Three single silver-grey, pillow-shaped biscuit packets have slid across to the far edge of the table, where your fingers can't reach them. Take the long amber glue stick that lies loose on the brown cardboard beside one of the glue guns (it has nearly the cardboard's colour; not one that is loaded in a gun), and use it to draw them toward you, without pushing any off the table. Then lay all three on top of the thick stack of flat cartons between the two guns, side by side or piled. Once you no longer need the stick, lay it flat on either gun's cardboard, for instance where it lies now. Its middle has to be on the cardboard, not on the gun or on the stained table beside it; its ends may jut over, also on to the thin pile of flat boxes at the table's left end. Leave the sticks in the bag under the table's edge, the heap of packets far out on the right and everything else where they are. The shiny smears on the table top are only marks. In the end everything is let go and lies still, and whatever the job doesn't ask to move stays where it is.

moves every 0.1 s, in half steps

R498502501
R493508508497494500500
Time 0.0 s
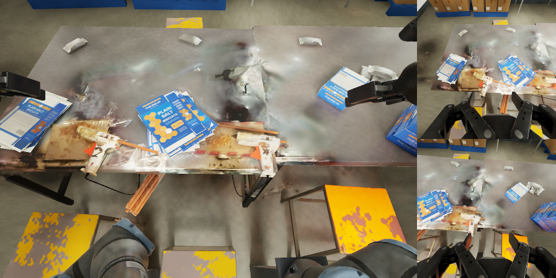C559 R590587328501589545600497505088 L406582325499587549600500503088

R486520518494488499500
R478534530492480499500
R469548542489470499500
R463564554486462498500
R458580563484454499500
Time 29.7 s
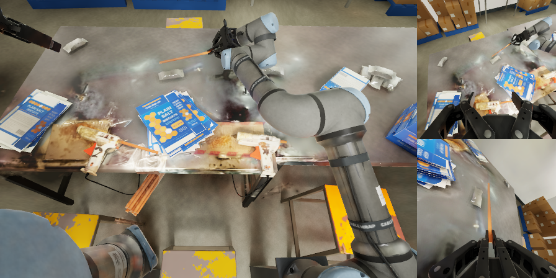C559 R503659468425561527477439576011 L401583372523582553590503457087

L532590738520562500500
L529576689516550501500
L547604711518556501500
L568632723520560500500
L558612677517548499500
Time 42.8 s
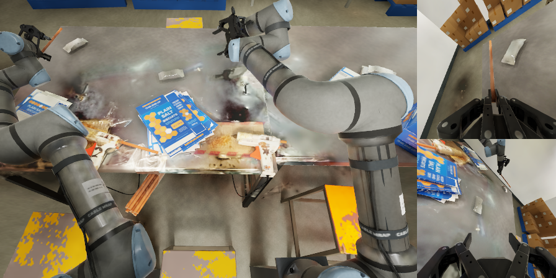C559 R509641457425561526477439576088 L296665470463565566585553496012

L500546500
L500546500
L500544500
L500546500
L499548498
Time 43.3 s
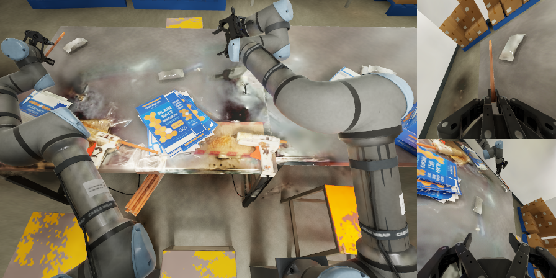C559 R509641457425561526477439576088 L296671470463565566585553496012

L499546498
L500546500
L512534499500508500490
L523522500500514500490
L534514499500524500490
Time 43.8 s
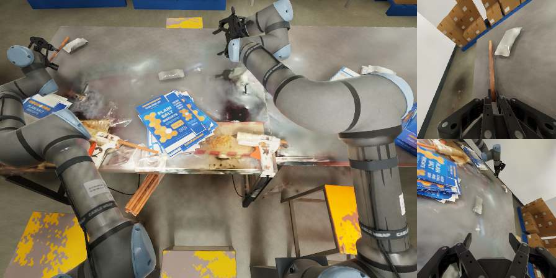C559 R509641457425561526477439576088 L297679470465565567585553493012

L540502497500532500490
L545492496501540502490
L548492493501546502490
L548490493501550502490
L551490494500552500490
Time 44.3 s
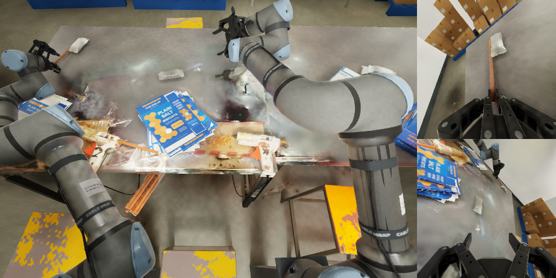C559 R509641457425561526477439576088 L303679470478565572582553478012

L550490492502552499490
L550492492502552499490
L550492489502554499490
L549492488500554500490
L548490483501554502490
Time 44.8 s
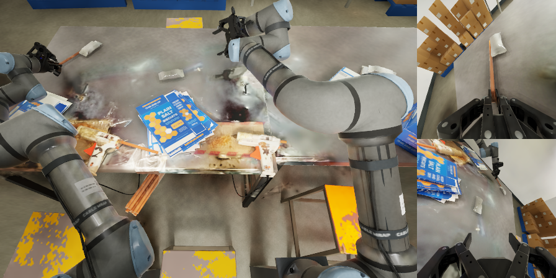C559 R509641457425561526477439576088 L311679469499565576573552456012

L547490482501554502490
L544488479503554500490
L543488477503554500490
L540488474503554500490
L539488472502552499490
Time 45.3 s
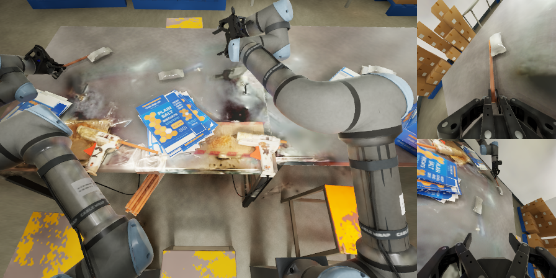C559 R509641457425561526477439576088 L318679465522565572556553436012

L538490471500552500490
L537494466500552500490
L536498465500546500490
L535498463502540499490
L531498461502534499490
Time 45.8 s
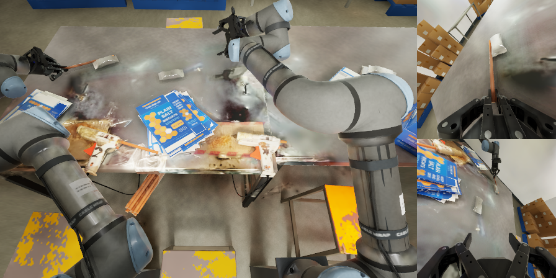C559 R509641457425561526477439576088 L324679460540565564538552424012

L530498460502532499490
L527492459500526500490
L524492459500522500490
L524492459500520500490
L523492457500522500490
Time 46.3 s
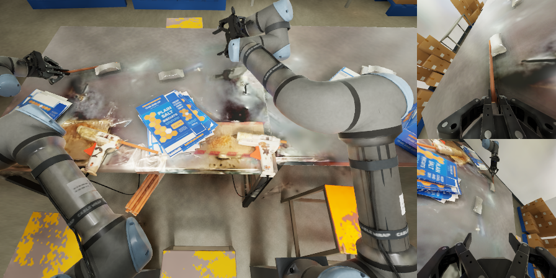C559 R509641457425561526477439576088 L328679454548565558527552419012

L520492457500522500490
L517492457501522502490
L511472471501516502490
L505452486503510500490
L502424496502498499490
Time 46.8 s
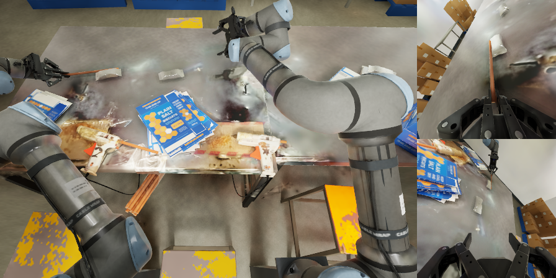C559 R509641457425561526477439576088 L330677449554565554519552417012

L500404500502488499490
L502408496500474500490
L506422488500464500490
L506442485500462500490
L507456482501464502490
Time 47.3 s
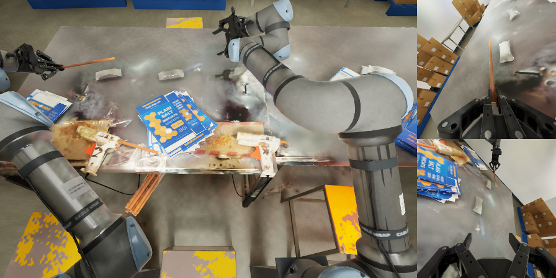C559 R509641457425561526477439576088 L330666449548565559528552420012

L506470485501474502490
L505478491501484502490
L505486494501490502490
L503490498
L502492499
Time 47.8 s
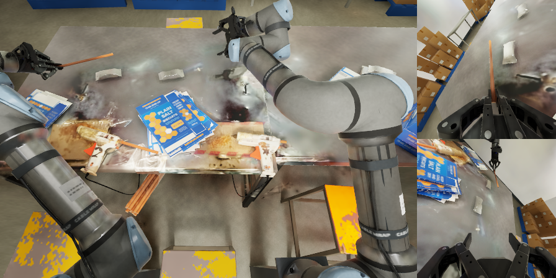C559 R509641457425561526477439576088 L331663447541565564537553423012

L502492499
L503494500
L501496502
hold
hold
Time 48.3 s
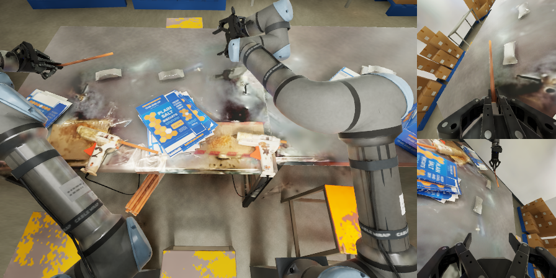C559 R509641457425561526477439576088 L331663447540565565537553424012

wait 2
L496500495
L491502485498496497490
L480502467496492495490
L468502442494484492490
L457500417491478489490
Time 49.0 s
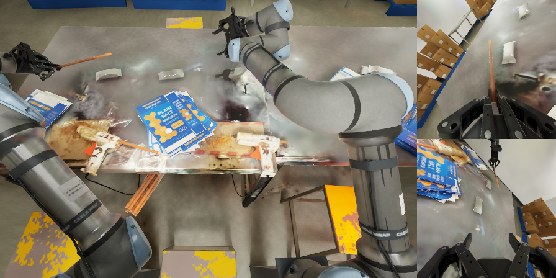C559 R509641457425561526477439576088 L329662444539565565540552424012

L449500391487470487490
L445502366486464485490
L445502343484460482490
L452504323484454479490
L462506302483450478490
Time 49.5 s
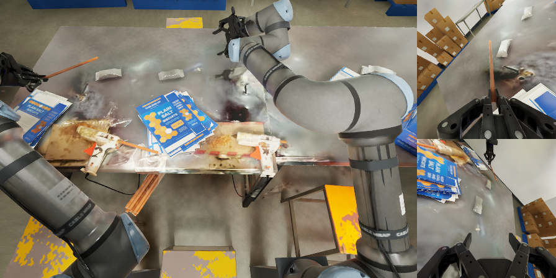C559 R509641457425561526477439576088 L321662423532567567558542430012

L477510286483448475490
L493514274483444475490
L511516265485442474490
L531520262484442472490
L551522261485440471490
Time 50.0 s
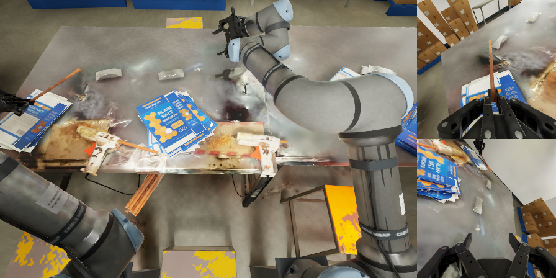C559 R509641457425561526477439576088 L319664393523569569578529445012

L570524267486442473490
L586528277486442473490
L599530290488444474490
L608530306489446476490
L613530325492450476490
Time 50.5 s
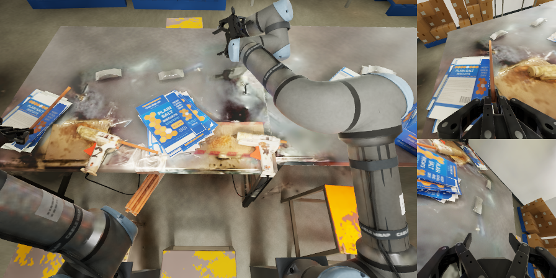C559 R509641457425561526477439576088 L332668357511572569595512472012

L611530346493454478490
L606528368494460479490
L596524391495466484490
L580520413495472486490
L559516439497480490490
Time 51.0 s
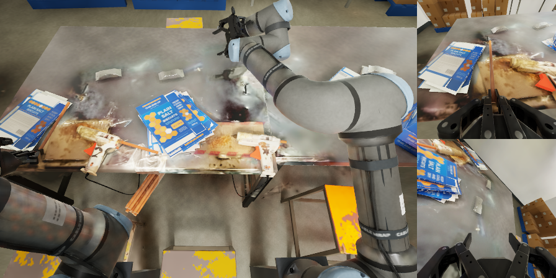C559 R509641457425561526477439576088 L347672338504573568600502491012

L538510461498486494490
L523508477499492496490
L513504487
L507502492
L505502496
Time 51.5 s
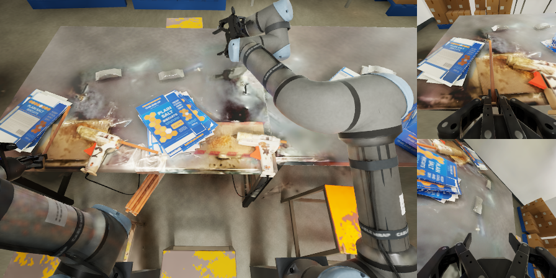C559 R509641457425561526477439576088 L351672334503574568600500496012

L503502498
hold
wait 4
L498510501
L498520501
L500530500
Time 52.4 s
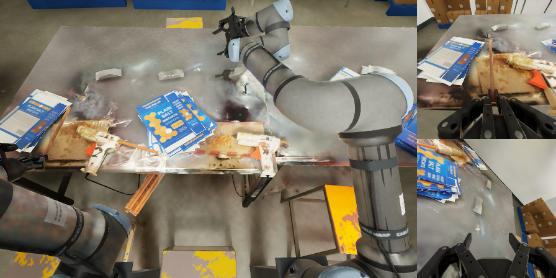C559 R509641457425561526477439576088 L351673334503573568600500496012

L500538500
L500540500
L500542500
L500536500
L500530500
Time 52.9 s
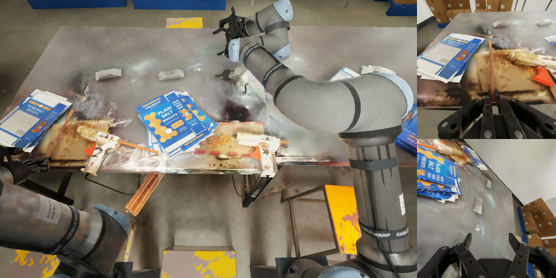C559 R509641457425561526477439576088 L351679334503574568600500496012

L500522500500500500514
L500516500500500500510
L502512499500500500510
L502508499500500500510
L503484500
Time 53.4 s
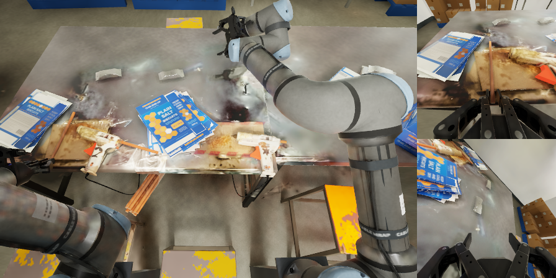C559 R509641457425561526477439576088 L351681334503573568600500496022

L501462502
L505436514500512500540
L506418528500524500540
L510414543501536502540
L513416550501544502540
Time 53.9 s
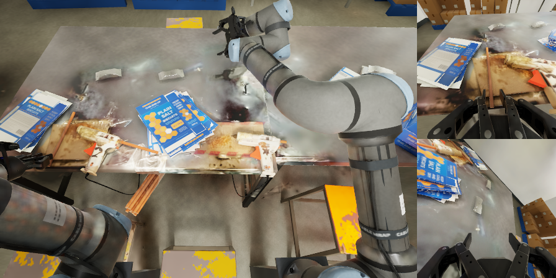C559 R509641457425561526477439576088 L352673336508574567599500488045

L514430547500542500540
L513440543500538500535
L509458531500528500525
L506472521500518500525
L504484512500510500512
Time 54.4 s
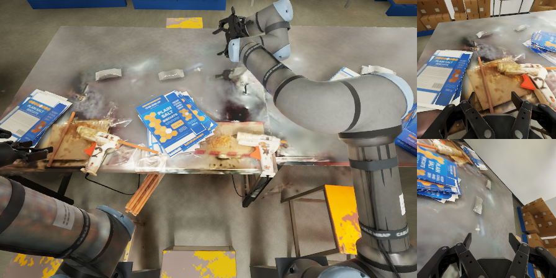C559 R509641457425561526477439576088 L353665342520574565596500471087

L502492506
L501496504
L500496503
hold
hold
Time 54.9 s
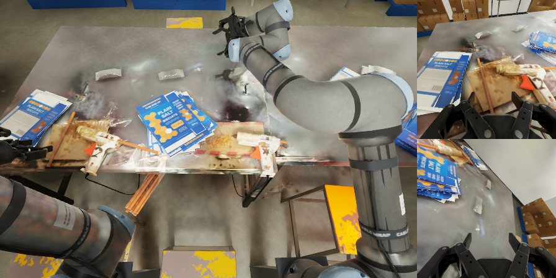C559 R509641457425561526477439576088 L353664343521574564595500470087

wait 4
L500502503
L491502512498504501500
L481502527496510505500
L469504549492516509500
L458506570487522513500
L450506596482528516500
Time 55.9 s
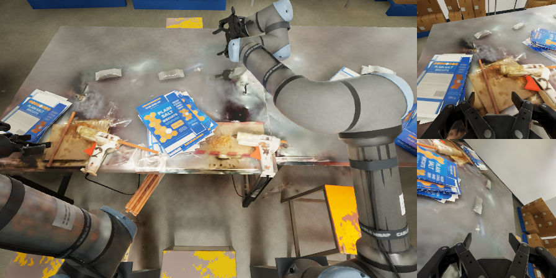C559 R509641457425561526477439576088 L350664348522576561593502464087

L447508621480534520500
L447510647477540523500
L452512671475544527500
L462514693475548530500
L478516714476552534500
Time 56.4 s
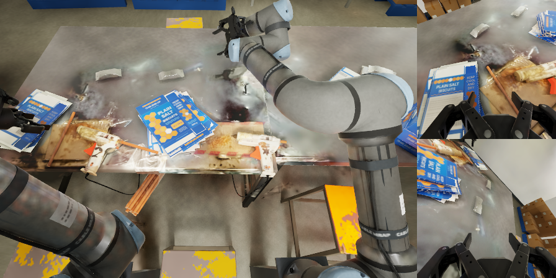C559 R509641457425561526477439576088 L342665367523584549585507447087

L497516729475554537500
L521518741476554538500
L545520745478554540500
L568522746479554539500
L591522740480552540500
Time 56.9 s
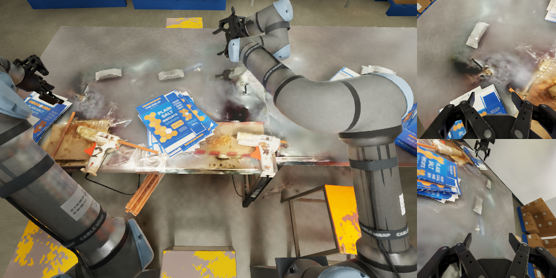C559 R509641457425561526477439576088 L344667403517593532564514425087

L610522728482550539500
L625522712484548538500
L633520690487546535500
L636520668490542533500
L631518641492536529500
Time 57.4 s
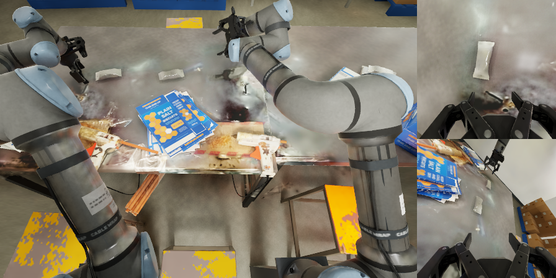C559 R509641457425561526477439576088 L363669438504598521538518409087

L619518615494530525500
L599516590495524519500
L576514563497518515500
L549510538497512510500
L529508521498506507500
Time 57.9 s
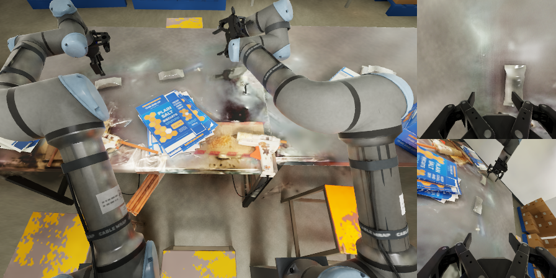C559 R509641457425561526477439576088 L376670451497598519525520405087

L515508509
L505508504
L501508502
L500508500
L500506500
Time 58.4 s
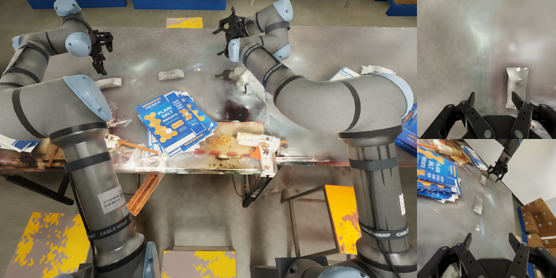C559 R509641457425561526477439576088 L378671452495598519524519405087

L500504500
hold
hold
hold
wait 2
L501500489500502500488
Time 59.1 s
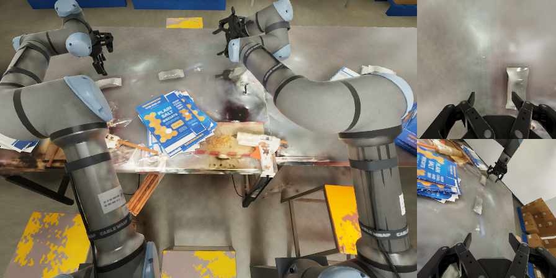C559 R509641457425561526477439576088 L378671452495598518524519405087

L506500478500502500488
L507502467500502500488
L508496461
L508496458
L507496457
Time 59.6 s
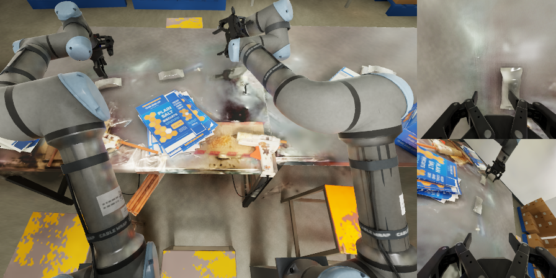C559 R509641457425561526477439576088 L379672448495598518523519404076

L509496455
L509496455502502499500
L509496455
L509496455
L508502458
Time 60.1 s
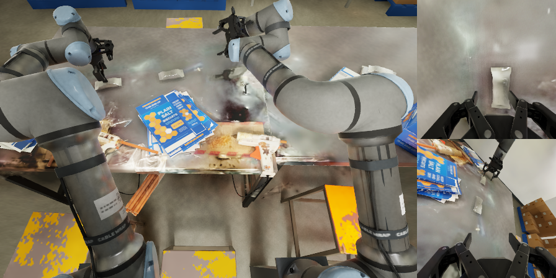C559 R509641457425561526477439576088 L381673441496598518522519404076

L508508461
L505518471
L503526480
L500532487
L500536493
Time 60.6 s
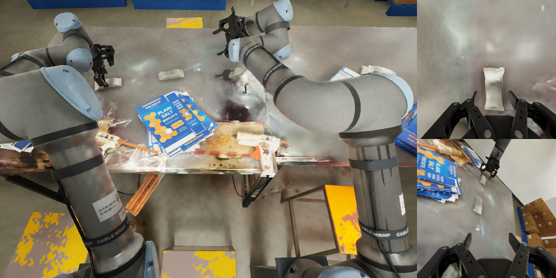C559 R509641457425561526477439576088 L381676437496598518522519404076

L499538496500502500460
L499542498500502500460
L499536498500502500460
L499526498
L499516498500500500460
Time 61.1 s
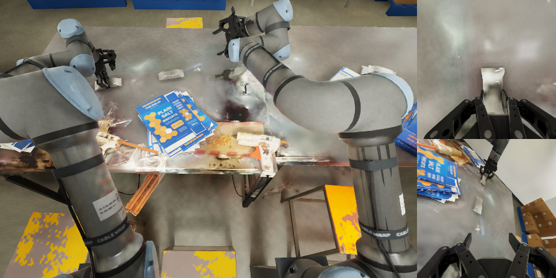C559 R509641457425561526477439576088 L381680437496598519521519404044

L500510497500500500460
L500510497499500498460
L500510497499500498460
L500510497499500498460
L500508497
L502494496
L502478496
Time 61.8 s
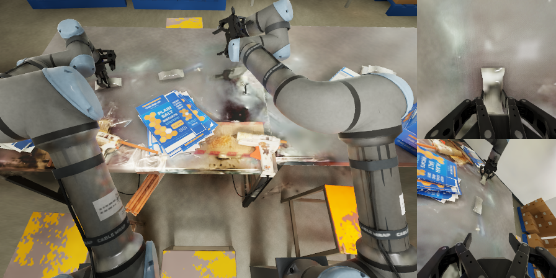C559 R509641457425561526477439576088 L381680437496598519521520404043

L513454487
L524430479
L535414473
L547410466
L547420466
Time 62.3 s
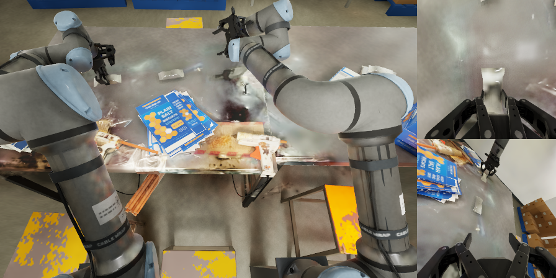C559 R509641457425561526477439576088 L385672434497598519521519404043

L544430469
L532450476
L521468484
L511480491
L506488495
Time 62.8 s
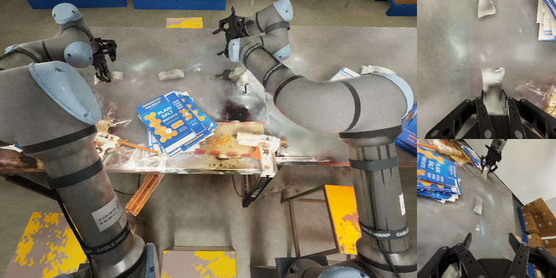C559 R509641457425561526477439576088 L389665431497598519521519404043

L503492498
L502494499
L502496499
hold
hold
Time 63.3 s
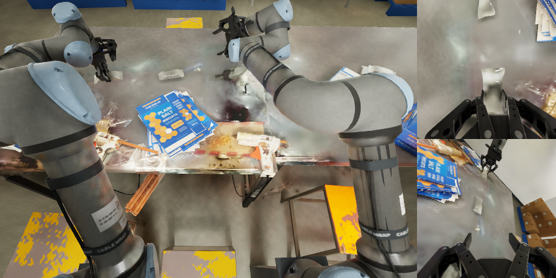C559 R509641457425561526477439576088 L390664430496598519521519404043

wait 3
L512498496500498500490
L546496485498494501490
L599490464498488501490
L658484439497480500490
L710480409497472500490
L749480374497466500490
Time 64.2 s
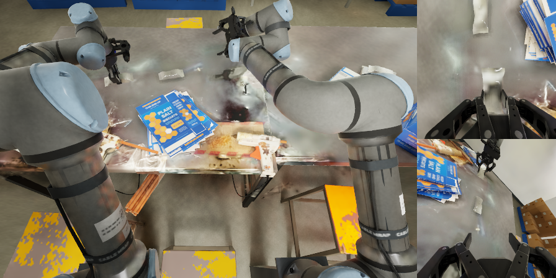C559 R509641457425561526477439576088 L407663424495598517529518406043

L701484394499472498490
L710486369500470500490
L713488347500468500490
L668492374500474500490
L673494352501472502490
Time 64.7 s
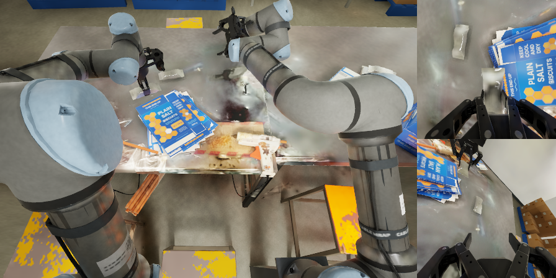C559 R509641457425561526477439576088 L439660404492598516543517412043

L665498340501472502490
L658500331501470502490
L637502340503474500490
L602502371503478500490
L567502413503486500490
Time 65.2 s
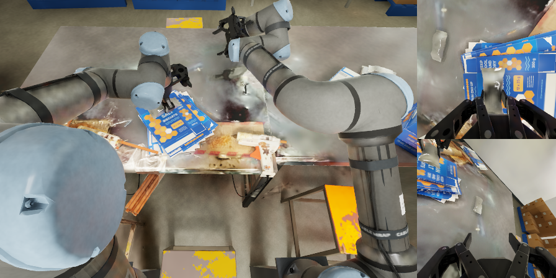C559 R509641457425561526477439576088 L461660381490598515555518419043

L538502448501492502490
L519502473
L509502488
L504502495
hold
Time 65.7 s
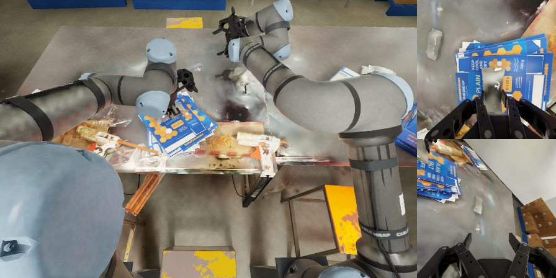C559 R509641457425561526477439576088 L464660376489598515557519420043

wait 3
L500508500
L500518500
L500528500
L500536500
L500534500
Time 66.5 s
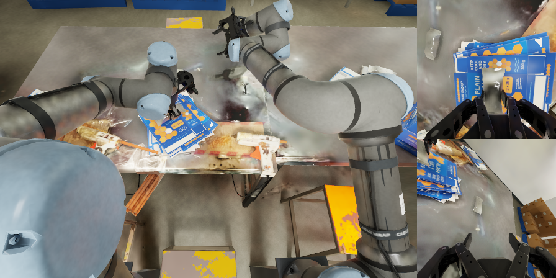C559 R509641457425561526477439576088 L464662376489598516557519420043

L500530500
L500524500500500500516
L500518500500500500516
L500514500500500500516
L500510500499500498516
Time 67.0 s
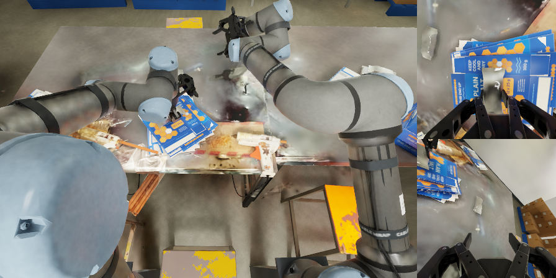C559 R509641457425561526477439576088 L464665377489598516557520420046

L502486496499500498512
L504466495
L504436505499500498529
L503410518500500500529
L502410532500500500529
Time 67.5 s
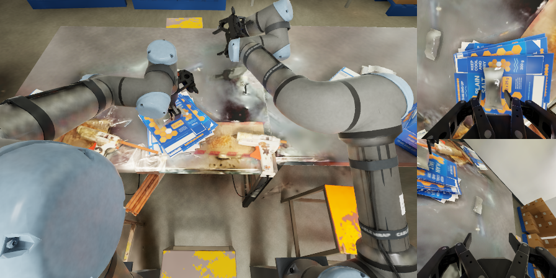C559 R509641457425561526477439576088 L465661376489598515557519420058

L500416540500500500529
L498440534500500500514
L498460524
L497478515
L498490507
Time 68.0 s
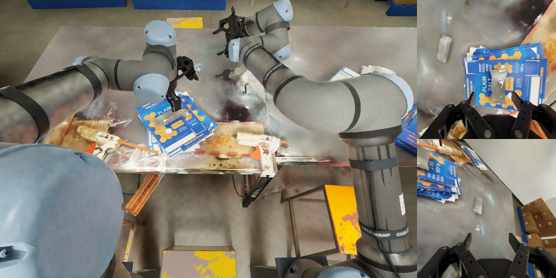C559 R509641457425561526477439576088 L465651381489598516557519420087

L498496504
hold
hold
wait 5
L500502507
L500500530500504500500
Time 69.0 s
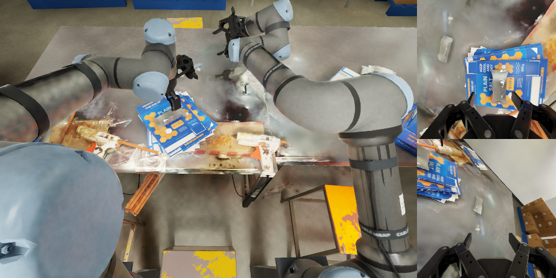C559 R509641457425561526477439576088 L465651382489598515557519420087

L500500566497508500500
L498500610497514500500
L496504649496518498500
L495512683496524498500
L490522707496528498500
